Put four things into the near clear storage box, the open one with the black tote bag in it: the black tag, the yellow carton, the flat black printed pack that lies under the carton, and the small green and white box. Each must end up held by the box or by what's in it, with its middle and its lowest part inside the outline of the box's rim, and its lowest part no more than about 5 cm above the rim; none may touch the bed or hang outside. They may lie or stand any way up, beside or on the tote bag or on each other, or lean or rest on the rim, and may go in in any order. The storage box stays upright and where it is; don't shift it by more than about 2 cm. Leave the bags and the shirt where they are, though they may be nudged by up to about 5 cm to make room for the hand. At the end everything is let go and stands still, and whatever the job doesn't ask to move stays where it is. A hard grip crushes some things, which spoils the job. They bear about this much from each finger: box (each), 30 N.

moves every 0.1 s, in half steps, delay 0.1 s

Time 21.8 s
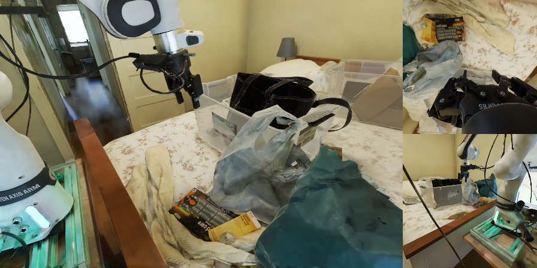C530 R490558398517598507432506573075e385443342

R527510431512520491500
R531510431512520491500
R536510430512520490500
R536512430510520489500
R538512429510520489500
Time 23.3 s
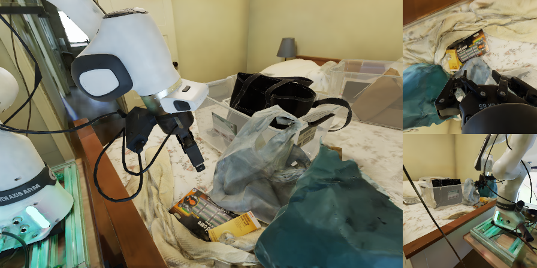C530 R497579351527595512467498594075e394443338

R596550439496494494500
R603554439494494494500
R607558441494492494500
R604558442491492495500
R598554446491492495500
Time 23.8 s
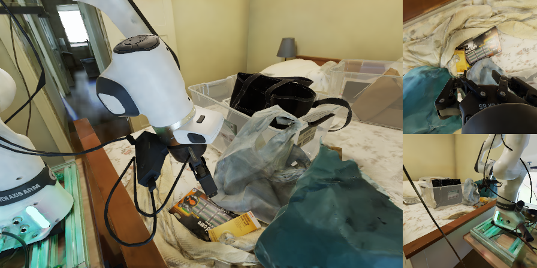C530 R504588341528595513467497594075e408445342

R590548458493492495500
R577532477495494496500
R572526483496494494500
R567520490498492495500
R565518491498492493500
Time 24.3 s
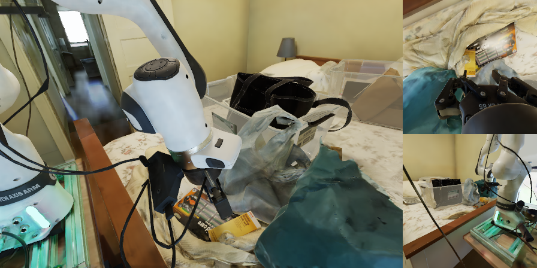C530 R510595333527596510467499594075e420450345

R564516489498494493500
R559514489500494494500
R558514491499494496500
R558514493499494496500
R557514495499494496500
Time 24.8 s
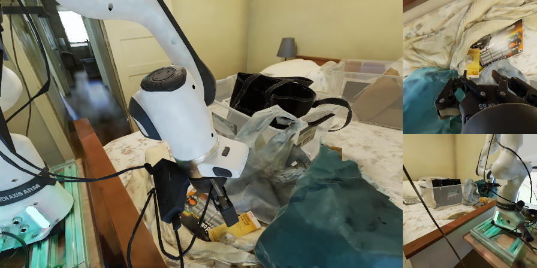C530 R513598330528596510467500594075e425452344

R553512500499494496500
R550508503500494494500
R547504504500492494500
R545502506500492494500
R545500504500494494500
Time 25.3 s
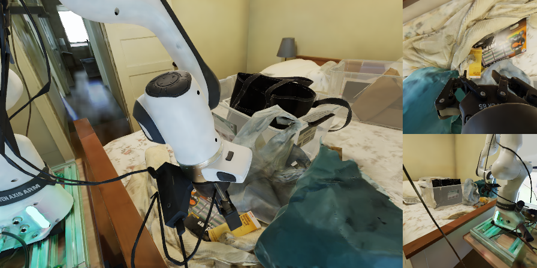C530 R514600329528596510467500594075e427453344

R545500506500494494500
R541500504499496496500
R532502501
R519502500
R508500501
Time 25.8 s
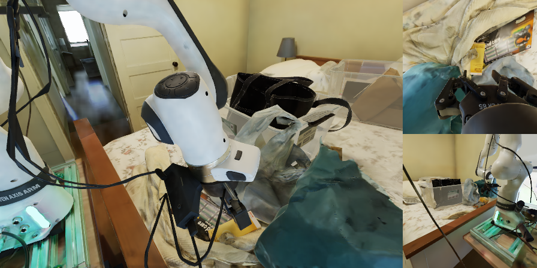C530 R520600330530595510465501594075e429455345

hold
R497496501
R495494502
R495496502
R495496502
R495496502
R495496502
R495496502
R495496502
R495496502
R495496502
R496496501
R496498501
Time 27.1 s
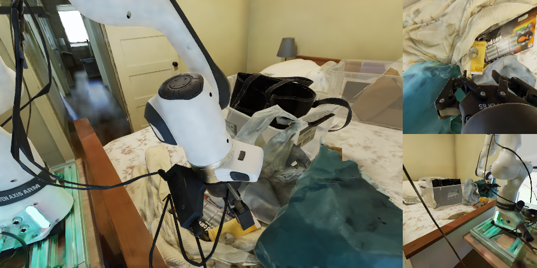C530 R520600330530595510464501593075e430455345

hold
hold
hold
hold
hold
R503506499503500499487
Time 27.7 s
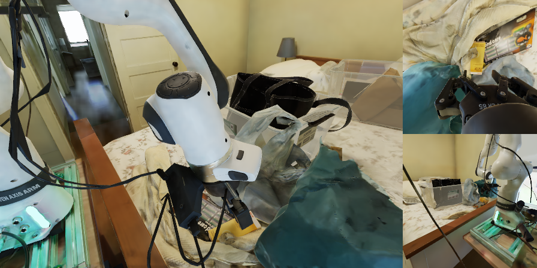C530 R519600330530595510464501593075e430455344

R503512499505498498487
R503514499506498496490
R506518496506496494500
R510522495506496494500
R512522496506496496500
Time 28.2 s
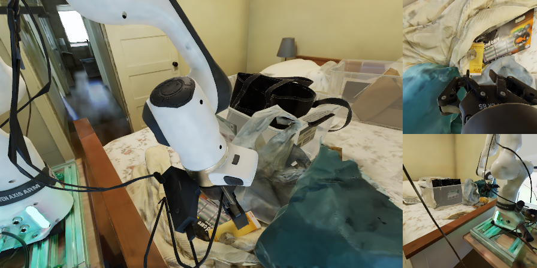C530 R518601330532594514465498594062e430455343

R516526497506496496500
R518530498506496496500
R517530500506496496500
R518532498506496496500
R518534496506496496500
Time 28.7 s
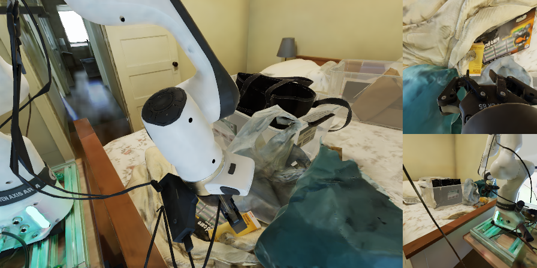C530 R518603331534592519464494593062e431456340

R518532496504498495500
R517534495504498495500
R516536497504498495500
R516534497504496495500
R514534497
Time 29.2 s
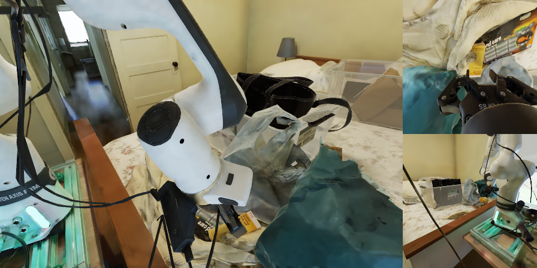C530 R518605331536590523463492593062e434457338

R515536495
R514534497
R513536498
R511538498
R511536498
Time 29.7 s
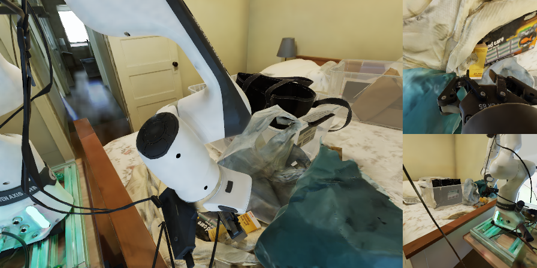C530 R519608331537590524462491592062e436459337

R510536495
R510538495
R510536495
R510536495
R510538495
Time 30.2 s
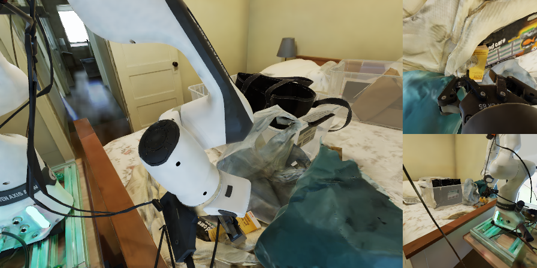C530 R519611331537589524462491592062e438461337

R510536495
R510538495
R508538495
R508536495
R508538495
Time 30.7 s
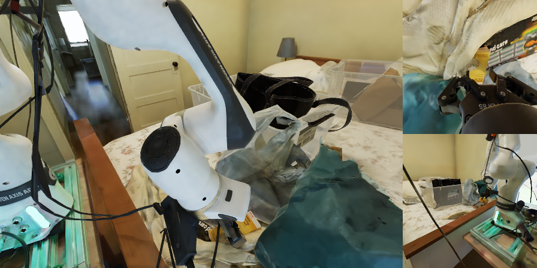C530 R519614331537589524462491592062e440463337

R508540495
R508538496
R508534495
R508528495
R508524495
